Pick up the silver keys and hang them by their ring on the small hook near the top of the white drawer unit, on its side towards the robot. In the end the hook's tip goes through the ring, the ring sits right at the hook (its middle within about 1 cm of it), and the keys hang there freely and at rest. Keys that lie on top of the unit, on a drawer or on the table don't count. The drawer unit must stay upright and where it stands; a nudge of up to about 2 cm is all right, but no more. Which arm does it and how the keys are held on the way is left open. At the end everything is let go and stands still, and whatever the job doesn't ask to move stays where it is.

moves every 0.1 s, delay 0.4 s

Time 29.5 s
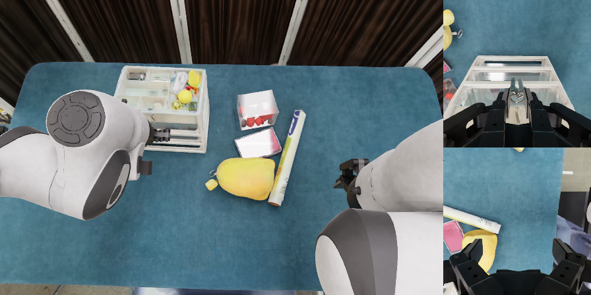C569 R552639270500600499500499400085e552553152 L455661317502595532400500505018e429546199

L497505515
L497506518
L496507520
L496508522
L496508523
L496508521
L496507521
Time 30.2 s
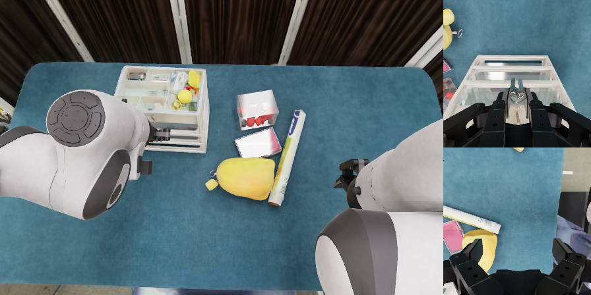C569 R552639270500600499500499400085e552553152 L455661317502595533400501505018e429546200

L497507522
L496506520
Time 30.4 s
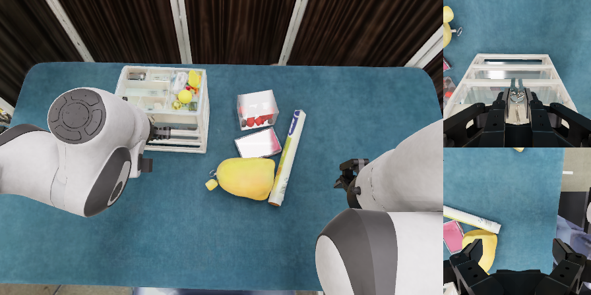C569 R552639270500600499500499400085e552553152 L455661318502595533400501505018e429546201

L496506517
L496505515
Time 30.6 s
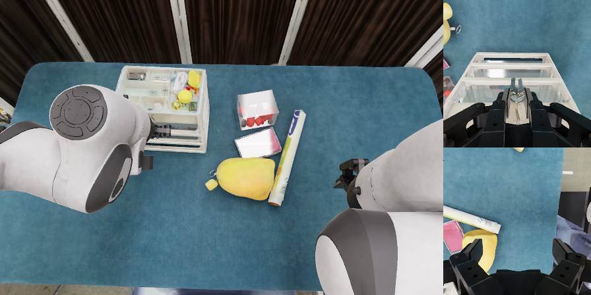C569 R552639270500600499500499400085e552553152 L455662320502595533400501505018e429546202

L496505513
L496504513
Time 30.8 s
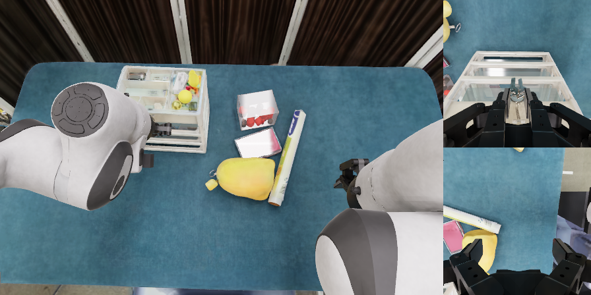C569 R552639270500600499500499400085e552553152 L455662321502595533400501505018e430547204

L495504513
L496504512
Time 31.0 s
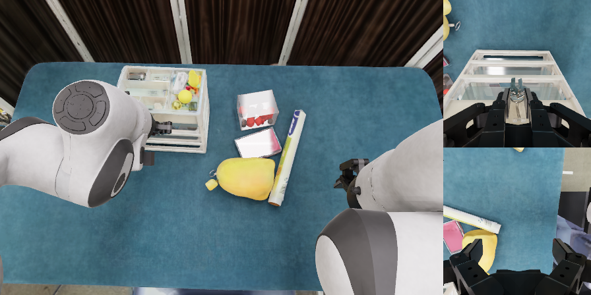C569 R552639270500600499500499400085e552553152 L455662322502595532400501505018e430547204

L497504509
L499503505
